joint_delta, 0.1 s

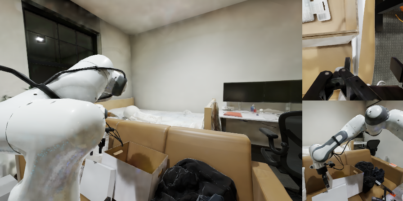R joints 15 53 33 -89 -26 116 -31, 447 410 286, -26 -18 -95, -97 5 25, 64. Camera -121 -304 721, 90 44 -8, 44 -90 -1

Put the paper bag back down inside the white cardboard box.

R514524489528486511500501
